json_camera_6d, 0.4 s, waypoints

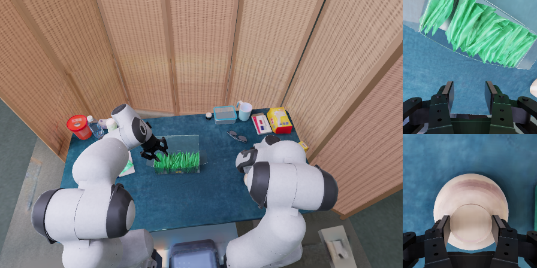R 293 214 1260, -2 57 82, 99 -9 9, 46. L -191 106 1139, 39 62 69, 82 -57 4, 36. Camera 1228, 2 -57 -82
{"right": {"position": [0.293, 0.214, 1.260], "rotation": [-0.126, -0.818, 0.561, 0.992, -0.092, 0.089], "gripper": 0.046}, "left": {"position": [-0.191, 0.106, 1.139], "rotation": [-0.413, -0.549, 0.726, 0.824, -0.565, 0.042], "gripper": 0.036}}

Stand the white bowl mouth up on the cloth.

{"right": {"position": [0.265, 0.187, 1.202], "rotation": [-0.119, -0.816, 0.566, 0.879, 0.178, 0.442], "gripper": 0.006}, "left": {"position": [-0.120, 0.136, 1.088], "rotation": [-0.293, -0.655, 0.697, 0.702, -0.642, -0.308], "gripper": 0.036}}
